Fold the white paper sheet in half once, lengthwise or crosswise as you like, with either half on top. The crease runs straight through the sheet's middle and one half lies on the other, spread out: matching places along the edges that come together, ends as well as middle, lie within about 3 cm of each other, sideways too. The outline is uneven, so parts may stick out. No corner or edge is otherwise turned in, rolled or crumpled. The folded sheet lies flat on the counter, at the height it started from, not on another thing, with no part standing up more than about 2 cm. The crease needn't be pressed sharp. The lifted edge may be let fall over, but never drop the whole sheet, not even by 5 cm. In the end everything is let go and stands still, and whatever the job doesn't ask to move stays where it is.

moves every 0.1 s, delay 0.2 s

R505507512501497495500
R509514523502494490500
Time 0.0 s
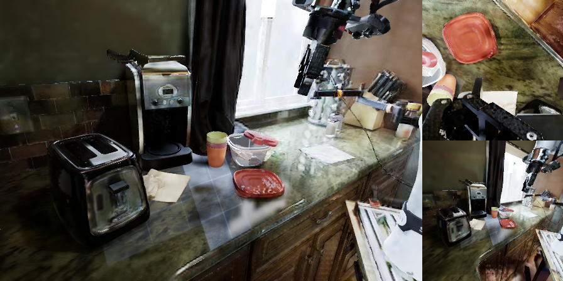C522 R553526390481598505478501402088e679472347

R517524542503489482490
R522531557503485475490
R524534566503483471486
R522533569503482470494
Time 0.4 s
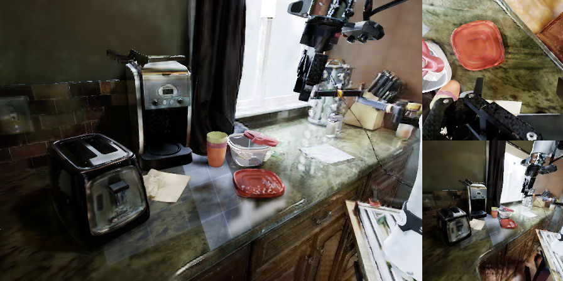C522 R557531397490599507485506401081e676470349

R521533570503482469489
R521532569504482469494
R522531569504482468489
R522530570504483468494
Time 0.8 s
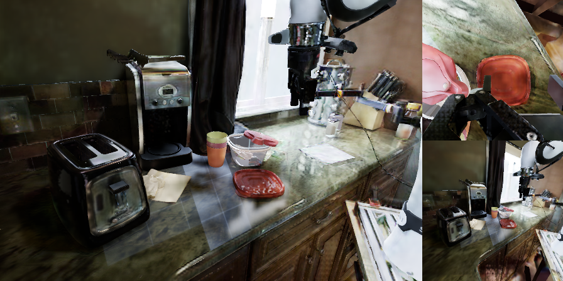C522 R564543416516598513506512401067e661462355

R522530570503483468489
R522530571503483469494
R522530571503483469489
R521531572504483470494
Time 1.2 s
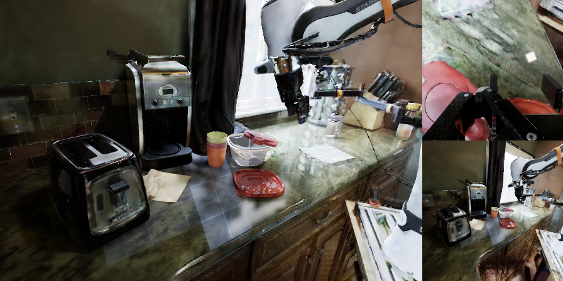C522 R572554435541588524528513405054e643457362

R516529565504484474491
R512526559503486477500
R507520547502489483495
R504514538502491487500
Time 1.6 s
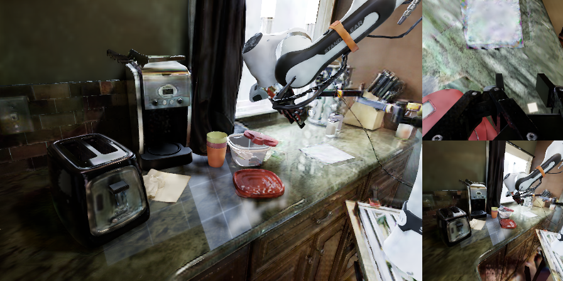C522 R580564454560571536546506411043e626456370

R500506526501494493500
R497501518501496497500
R496498512
R496496510
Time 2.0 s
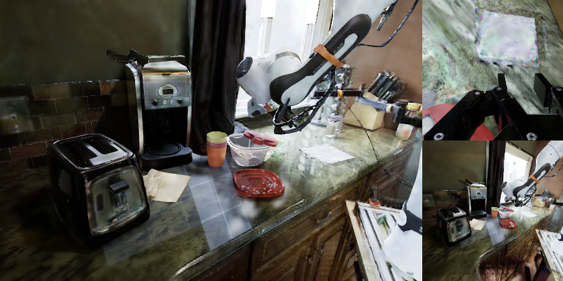C522 R582569462567562542553500415040e616458375

R497497509
R497497509
R498498507
R499499505
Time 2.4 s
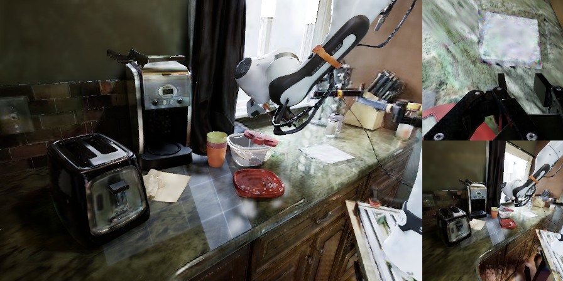C522 R582569463567561543554500416040e615458375

R499500502
R500501501
hold
hold
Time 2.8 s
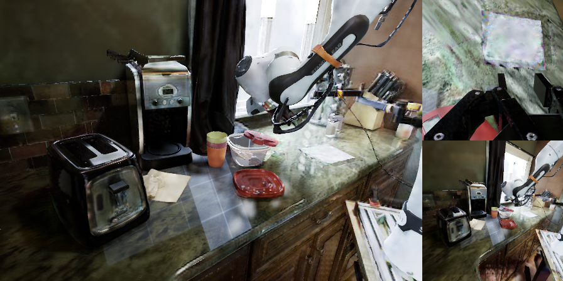C522 R581568465566561544555501416040e615458376

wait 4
R507507509499501500500
R515515517
R526527531499501501500
R535535540498502502500
R540541544498502503500
R542543544497502503500
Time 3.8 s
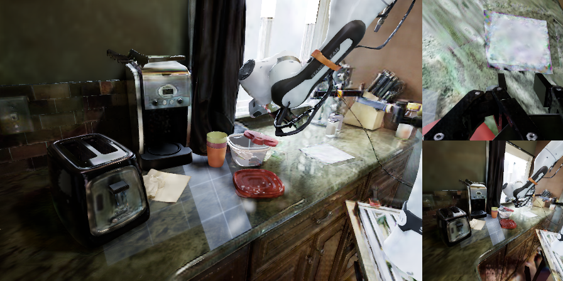C522 R586573471565562543554501416040e614459378

R540543544498501502500
R537542545498501502500
R531537542
R526533538498501501500
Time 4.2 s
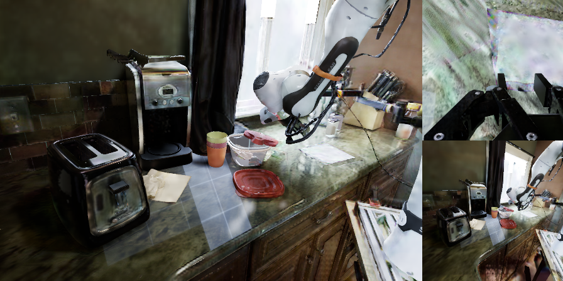C522 R600585485564566540553501415040e610463386

R518526530
R512520523499500501500
R504512514
R500506507
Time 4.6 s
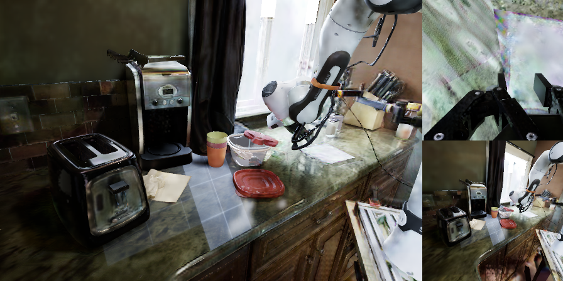C522 R609595496563567538551500414040e605468395

R498501503
R497500501
R498499500
hold
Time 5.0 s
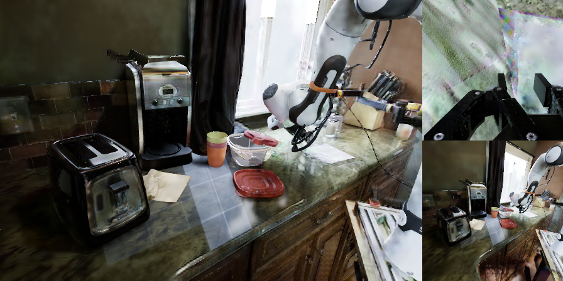C522 R610597499563568538552500414040e604470398

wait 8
R504505499
R508510500
R513515503
R517519505
R517519505
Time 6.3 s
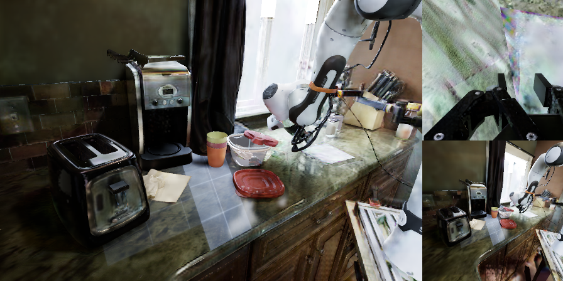C522 R610598499563568538552500415040e603470398

R514517505
R510513504
R507510504
R504507504502502500490
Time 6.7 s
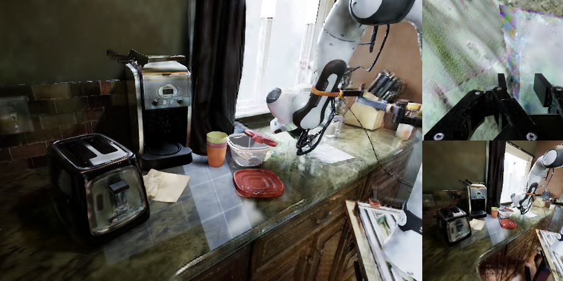C522 R614602500562568538553499415040e603472400

R503505504502502500490
R503504504502502500492
R503504504
R503504504
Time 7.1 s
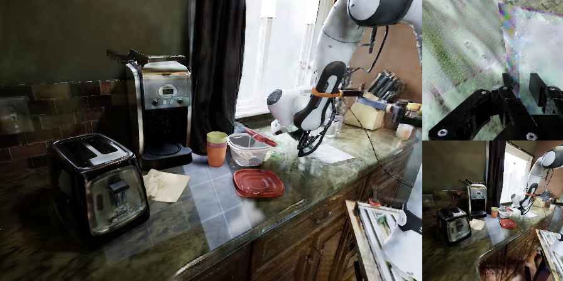C522 R614603500562569537553498415029e602472401

R502503503
R501502503
R501502502
R501501501
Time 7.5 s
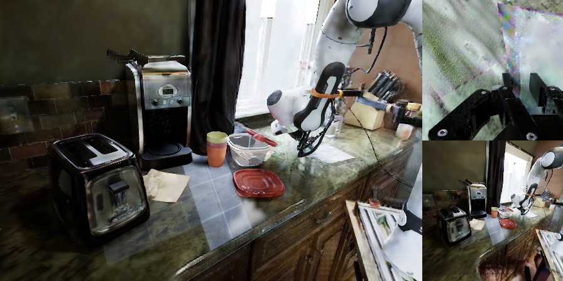C522 R615604501563568537551499414029e602473402

hold
R500501500500500500470
R500501500500500500470
R500502500500500500473
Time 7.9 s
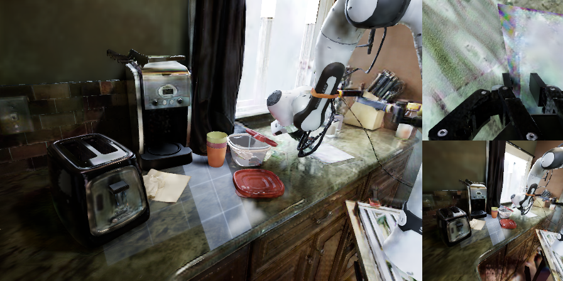C522 R615604501563568538551500414028e602473402

R500503498500500500484
R500502497500500501491
R500502497500500501491
R500502497499500501491
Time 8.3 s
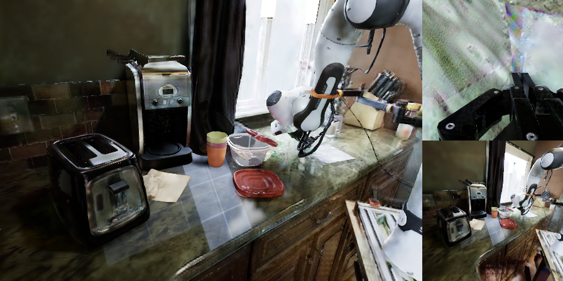C522 R615604502563567538551500414009e601473402

R500501497
R500501497
R500501497
R500501497
R500501497
R500501497
R500501497
R500501497
R500501497
R500501497
R500501497
R500501497
R500501497
R500501497
R500501497
R500501497
R500501497
R501493495502500503491
R501485494505500505491
R502473491511500508491
R503462489515500511491
R504454485517500513491
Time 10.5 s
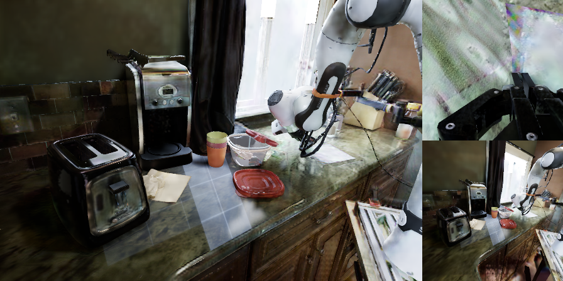C522 R615604502561568540551504414009e603472401

R504451482519500514491
R505451479519500515491
R505452477520500515491
R508454474520500516491
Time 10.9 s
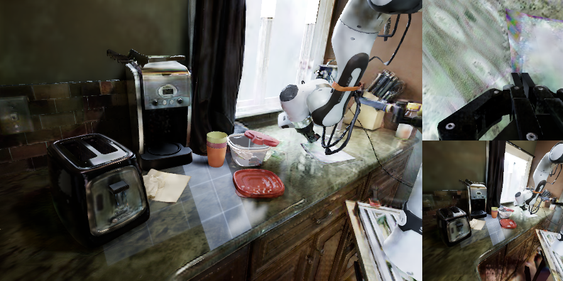C522 R617595501553567552550524417009e611466394

R509455472520500516491
R513460467519501515491
R517464463518501513491
R522473462515501510491
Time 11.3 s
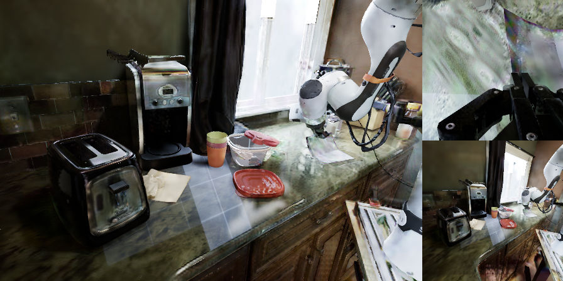C522 R619587494543564564545546424009e624459383

R527480463514502507491
R528489466511502504491
R528496470509502502491
R525503475507502500491
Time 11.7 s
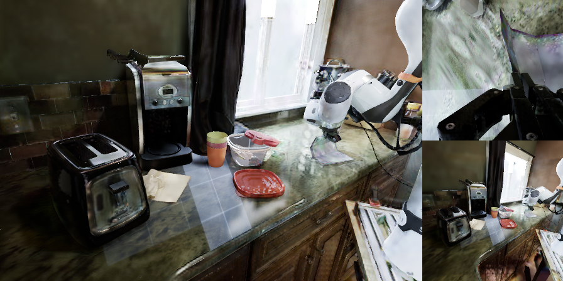C522 R624585483535562570539559429009e637456373

R524508479507502499491
R521509486506501498491
R518509492506501498491
R515505499506501497491
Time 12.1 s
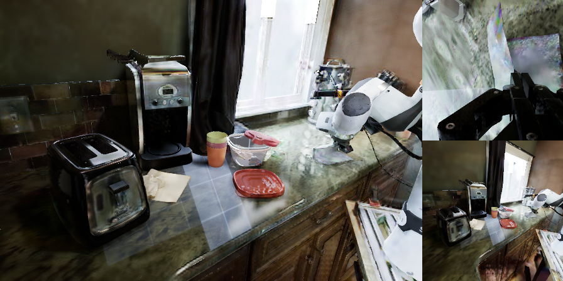C522 R631591472533562571537561430009e642456369

R513502503506502497491
R510496508506501496491
R508492511506501496491
R506489513507501496491
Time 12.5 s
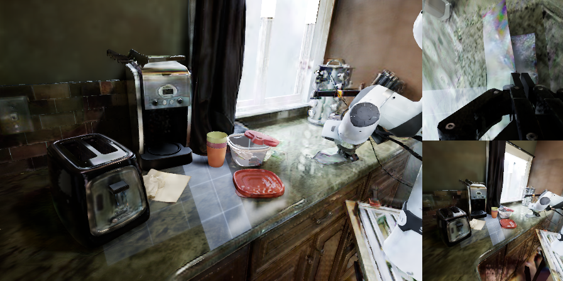C522 R634596467533562571536561430009e642456370

R505487514507501497491
R505487514507500497491
R504487514506500497491
R503489512505500497491
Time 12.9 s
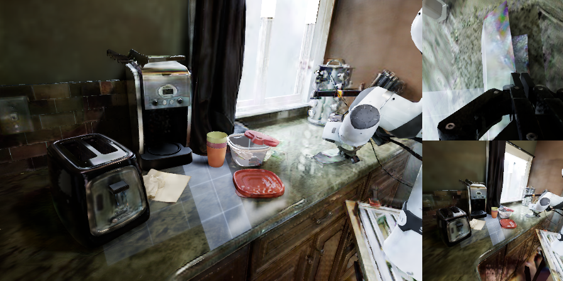C522 R634597467534562571535562430009e641456371

R502491509504500498491
R501493507
R500495505
R500497503
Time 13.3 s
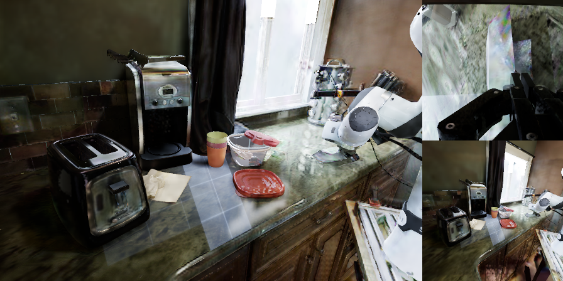C522 R635594469535558574537564432009e641457371

hold
hold
hold
hold
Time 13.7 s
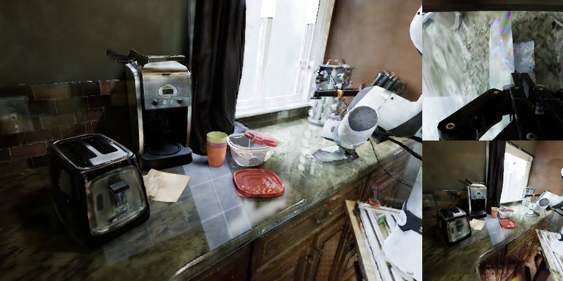C522 R635593471535557574537564433009e641457371

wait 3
R500501498499500500514
R500501498499500500511
R500501498499500500511
hold
hold
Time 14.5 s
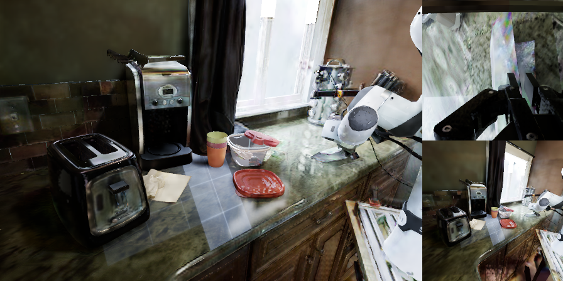C522 R635593471535557574537565433019e641457371

hold
hold
hold
hold
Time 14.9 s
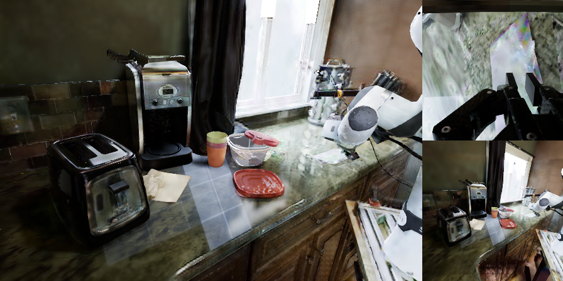C522 R635593471535557574537564433020e641457371

hold
hold
R491494496496500497505
R483488494492501494505
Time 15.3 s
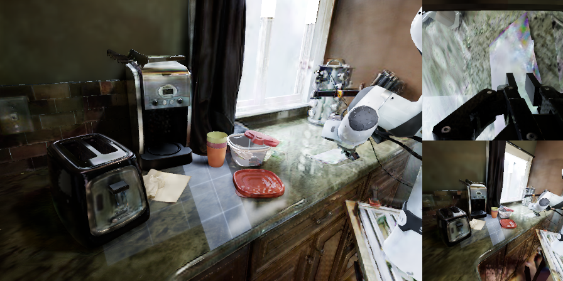C522 R635594470535557574538564433020e641457370

R467478490487500491517
R455470488484499488513
R449464487483499487527
R450462487484499485517
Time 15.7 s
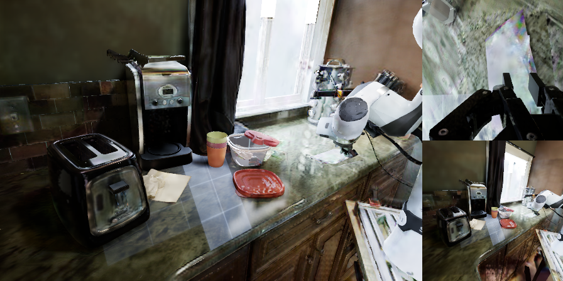C522 R630591467540562567540554426032e643456367

R451463486484499484533
R451465486484499484524
R456469488486500485525
R460473491488500487516
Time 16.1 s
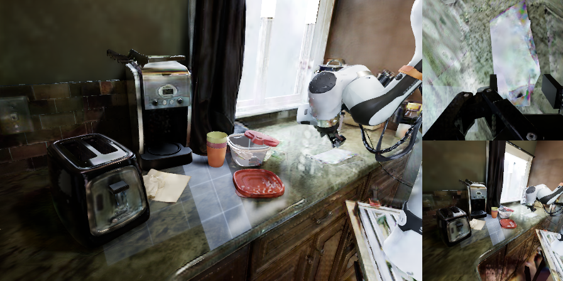C522 R614581462547569556547534419062e646457362

R470481494491501489513
R477487497493501490505
R486494500496502492500
R491497501499502493500
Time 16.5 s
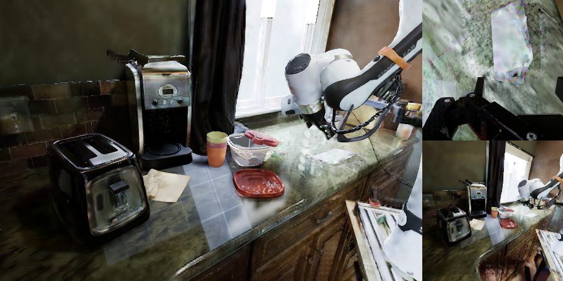C522 R603572458552571548551519416086e644456363

R495499502500502494500
R496500501500502495500
R496500501501503496500
R496499501501503496500
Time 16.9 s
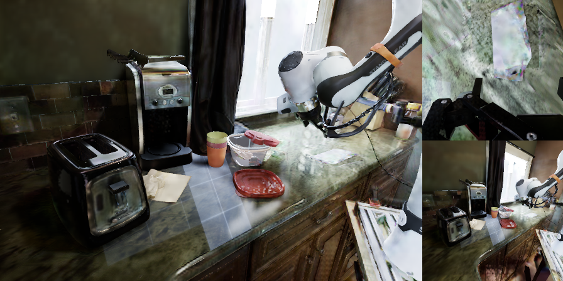C522 R601571458554571546552516416087e641456364

R496499501501502497500
R497500501
R499501501
hold
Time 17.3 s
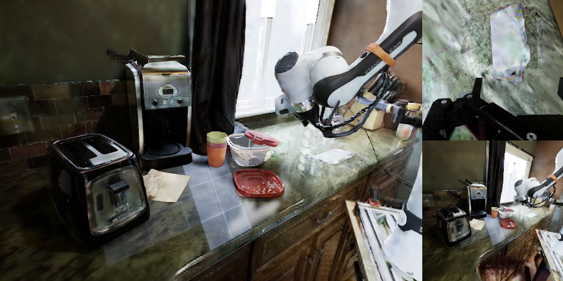C522 R600571458556569546552514415087e639456365

hold
hold
hold
hold
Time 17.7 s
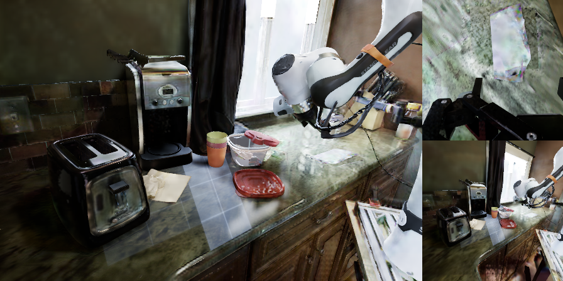C522 R600572458557568545551514415087e637456366

hold
hold
hold
hold
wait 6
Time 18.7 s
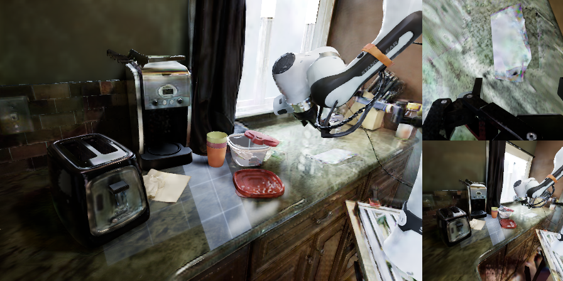C522 R600571458557569546550515415087e638456366

done
